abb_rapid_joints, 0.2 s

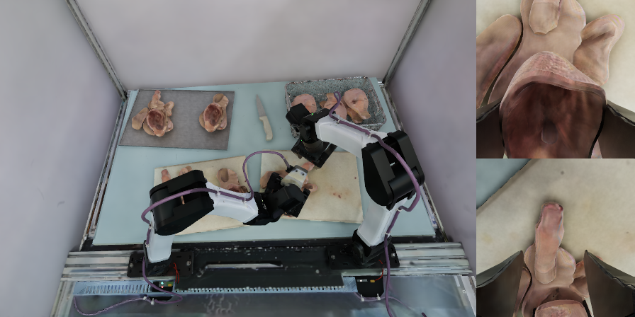R joints 26 101 71 -53 22 67, 314 -190 73, 27 -28 -92, -68 -73 2, 62. L joints -73 113 58 11 -31 -23, 208 -105 28, 68 -44 -58, -56 -83 -4, 76. Camera -200 16 931, 53 4 -85, -2 -100 -6
T_ROB_R: MoveAbsJ [26.3,101.4,71.3,-53.1,21.9,67.1], vmax, fine, tool0;
T_ROB_R: g_MoveTo 62.3;
T_ROB_L: MoveAbsJ [-72.7,112.9,57.7,10.9,-31.3,-23.4], vmax, fine, tool0;
T_ROB_L: g_MoveTo 75.9;

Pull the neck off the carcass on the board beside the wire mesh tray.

T_ROB_R: MoveAbsJ [27.1,103.0,69.6,-50.2,23.7,73.0], vmax, fine, tool0;
T_ROB_L: MoveAbsJ [-72.9,113.9,57.1,6.2,-30.6,-23.6], vmax, fine, tool0;
T_ROB_L: g_MoveTo 54.0;
